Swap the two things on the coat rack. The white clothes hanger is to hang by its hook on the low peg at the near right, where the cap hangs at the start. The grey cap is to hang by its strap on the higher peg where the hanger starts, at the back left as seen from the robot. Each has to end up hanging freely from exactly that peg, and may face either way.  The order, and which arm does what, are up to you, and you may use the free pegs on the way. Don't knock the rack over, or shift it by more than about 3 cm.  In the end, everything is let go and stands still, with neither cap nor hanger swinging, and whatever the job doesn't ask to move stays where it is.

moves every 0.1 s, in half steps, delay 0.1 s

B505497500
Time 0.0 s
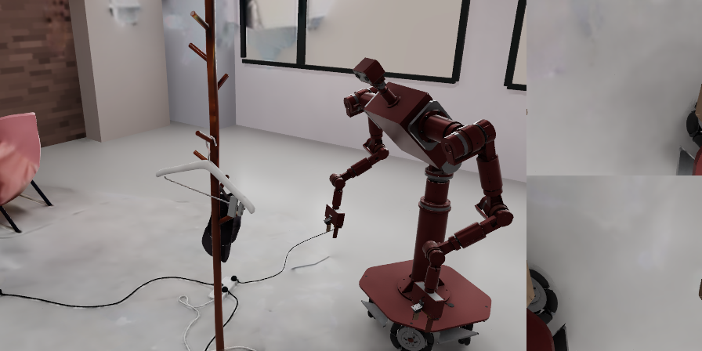C520 R592796832489599495469502595074e657687860 L655796639490599494472503596074e722686656

R495496496 L504500501 B509495504
R495496496 L504500501 B513492506
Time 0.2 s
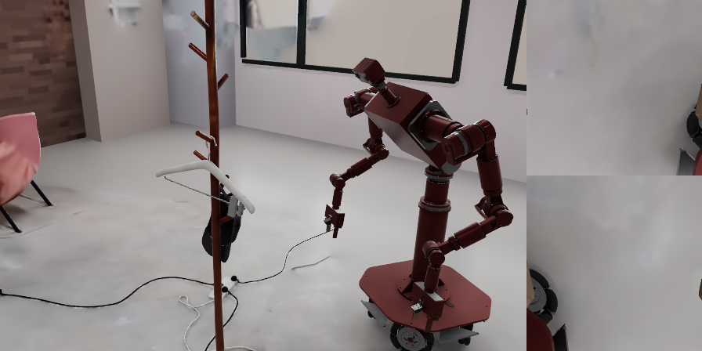C520 R591796832489599495469502595074e656687860 L654796639489599494472503596074e721686656

B516491507
B516490507
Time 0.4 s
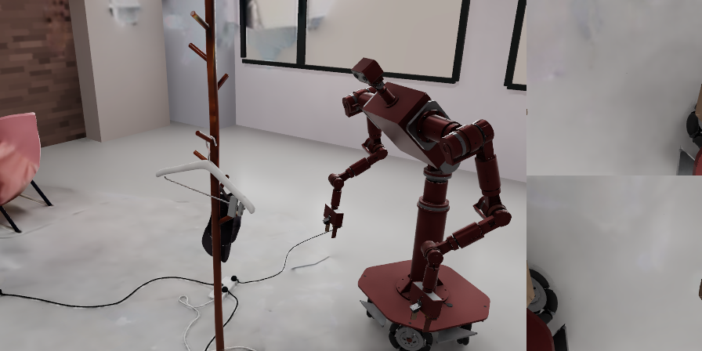C520 R589796832489599495469502595074e654687860 L652796640489599494472503596074e720686657

R496498499 B516490507
B516490508
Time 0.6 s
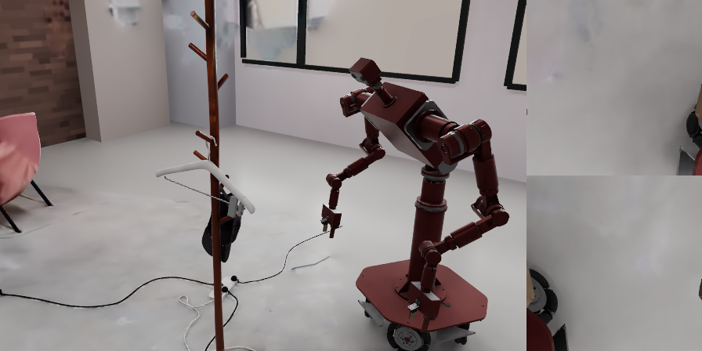C520 R586796832489599495468502595074e650687861 L651796640490599494471503596074e718686657

B516490508
B517490508
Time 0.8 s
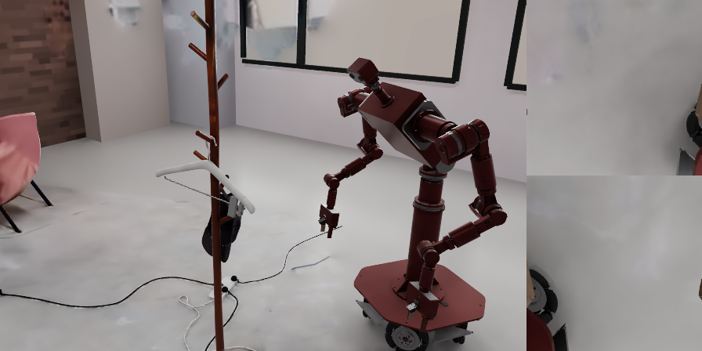C520 R583795832489599495467502595074e647687861 L649796640490599494470503595074e716686658

B517490508
B517490508
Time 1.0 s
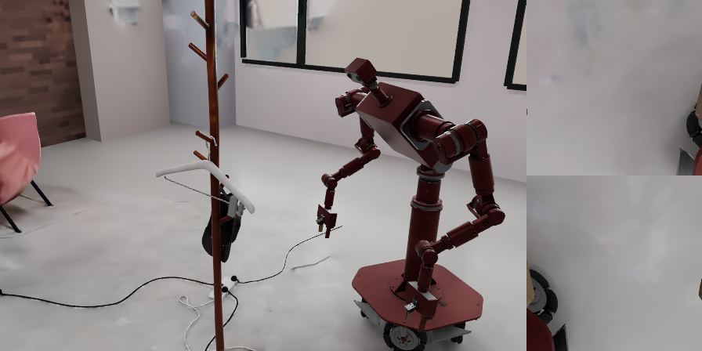C520 R579795832489599495467502594074e644687861 L648796640490599494469503595074e715686659

B517490508
B516490508
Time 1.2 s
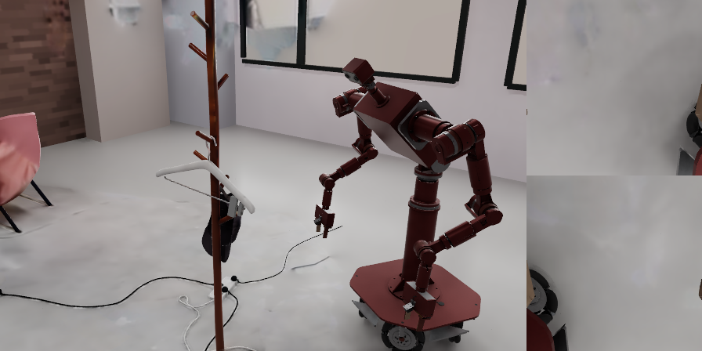C520 R576795831489599494466502594074e641687861 L646796640490599494469503595074e713686659

B516490507
B516490508
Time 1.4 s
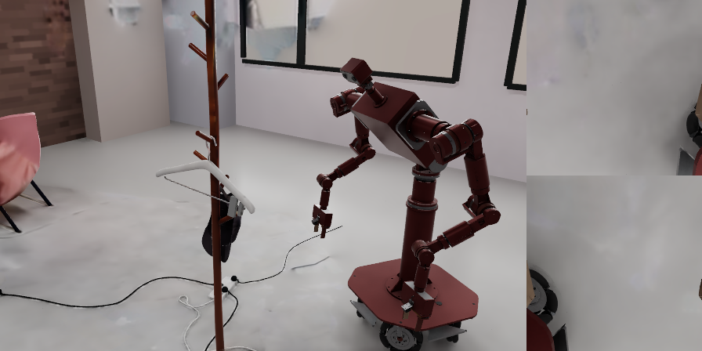C520 R573795831489599494465502594074e637687861 L644796641490599494468503595074e711686660

B516490508
B517490508
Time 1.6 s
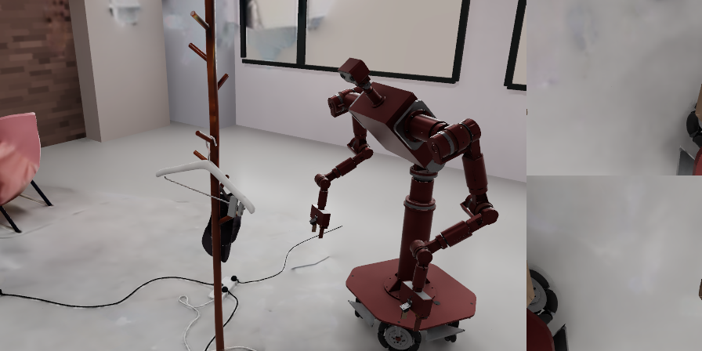C520 R570795830489599494464502593074e634687861 L643796641490599493467503594074e709686661

B517490508
B517490508
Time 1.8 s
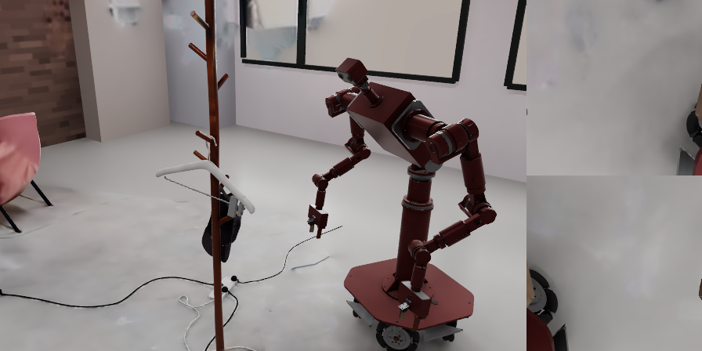C520 R567795830489599494464502593074e631687861 L642796641490599493467503594074e708686661

B516490508
B516490507
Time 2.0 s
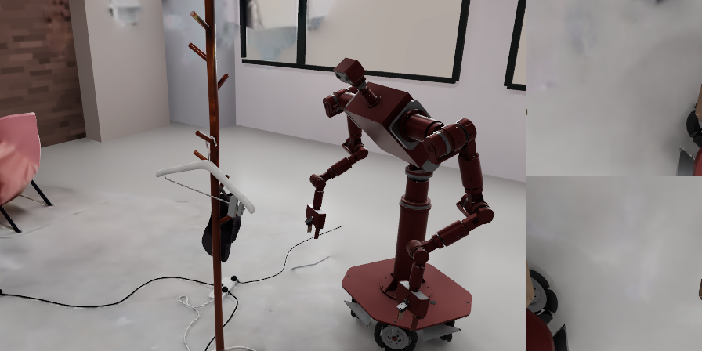C520 R564795829489599494463502593074e627687861 L640796641490599493466503594074e706686662

B516490507
B516490508
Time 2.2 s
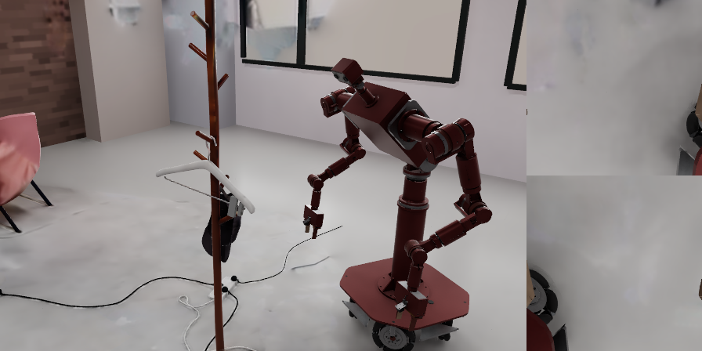C520 R561795829489599494462502593074e624687861 L638796641490599493465503594074e704686663

B517490508
B517490508
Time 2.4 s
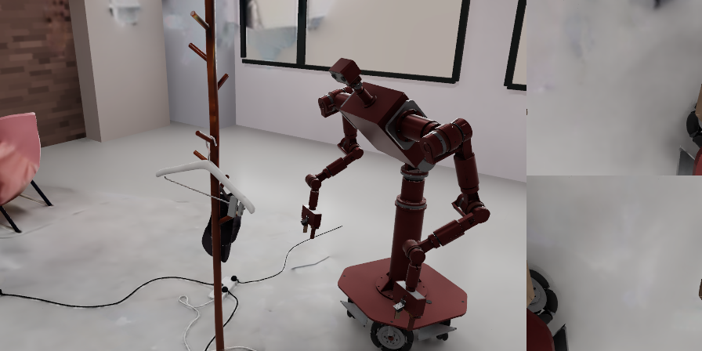C520 R558795828489599494461502592074e621687861 L637796641490599493464503593074e702686663

B517490508
B516490508
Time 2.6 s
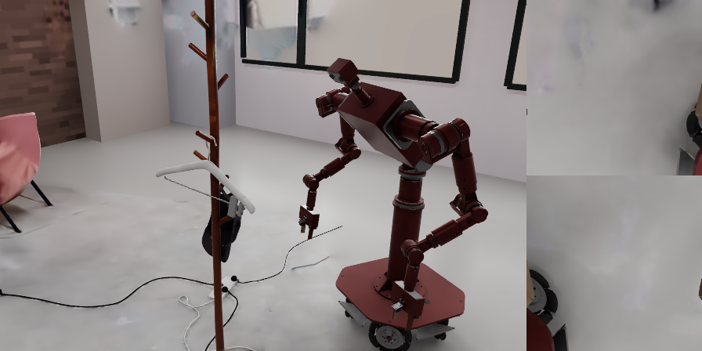C520 R555795828490599494461502592074e617687861 L635796641490599493464503593074e701686664

B516490508
B516490508
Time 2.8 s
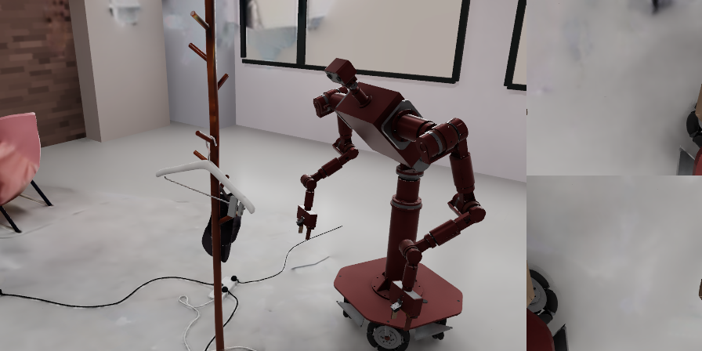C520 R552795827490599494460502592074e615687861 L634796641490599493463503593074e699686664

B516490508
B516490508
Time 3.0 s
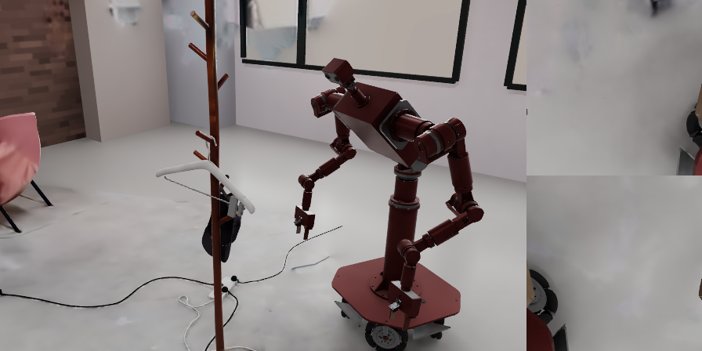C520 R550795827490599494460502591074e612687861 L632796641490599493462503593074e698686665

B516490508
B517490507
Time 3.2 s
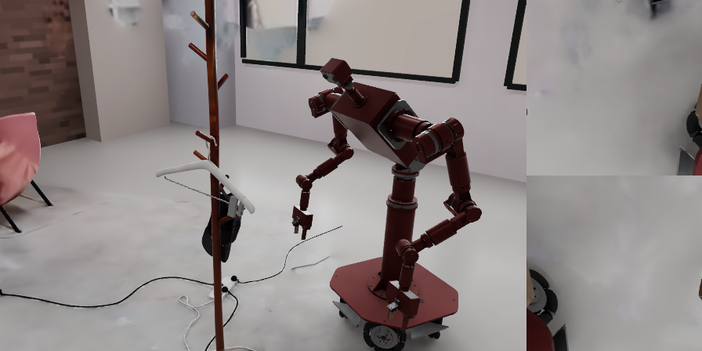C520 R547795826490599494459502591074e608687861 L631796641490599493462503592074e696686666

B517490507
B517490508
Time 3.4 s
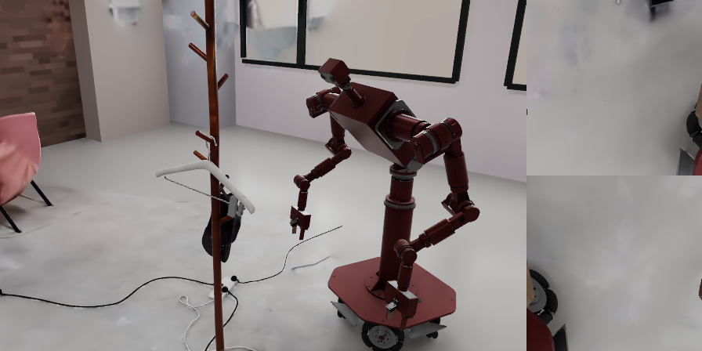C520 R544795826490599494458502591074e605687861 L629796641490599493461503592074e694686666

B516490508
B516490508
